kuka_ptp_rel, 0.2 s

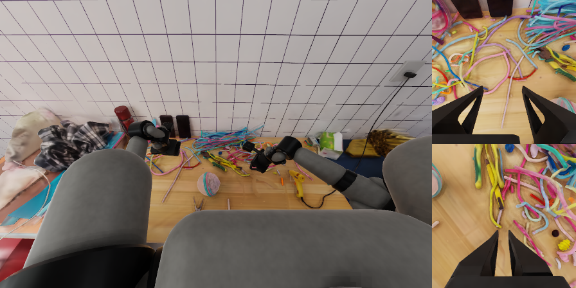R joints -11 46 -34 -124 14 66 -24, 458 -119 68, 25 31 -92, 79 -61 1, 19. L joints 0 29 10 -122 51 89 20, 501 281 133, 41 -3 -91, -9 -100 -1, 74. Torso joints 665. Base. Camera 63 60 631, 70 0 -71, 0 -100 -1

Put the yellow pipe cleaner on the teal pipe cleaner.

R: PTP_REL {A1 -2.19, A2 -1.50, A3 -3.47, A4 1.70, A5 -2.04, A6 -0.37, A7 -1.53}
R: GRIP(20.1)
L: GRIP(75.0)
